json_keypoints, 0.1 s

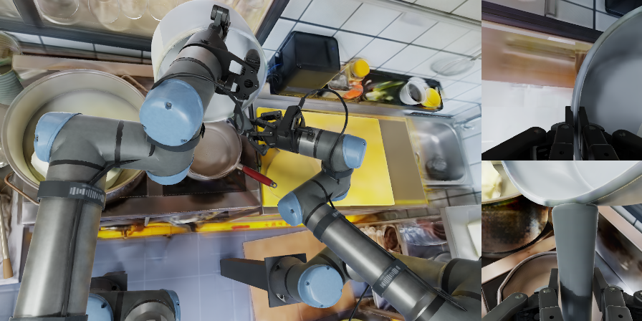R 456 -95 294, 43 67 -61, 86 -50 7, 34. L 560 31 555, 83 -40 -39, -42 1 -91, 6. Camera 147 190 1036, 26 -32 -91, -9 -95 31
{"right": {"points": [403.9, -175.3, 366.5, 432.7, -81.7, 292.1, 479.3, -108.8, 295.7]}, "left": {"points": [460.2, 79.5, 601.3, 554.2, 31.1, 543.1, 565.0, 30.8, 566.5]}}

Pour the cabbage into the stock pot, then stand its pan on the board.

{"right": {"points": [399.1, -189.9, 369.0, 439.3, -105.0, 293.7, 456.7, -114.9, 294.5]}, "left": {"points": [462.5, 67.0, 600.2, 556.1, 18.9, 541.8, 565.3, 18.9, 560.0]}}
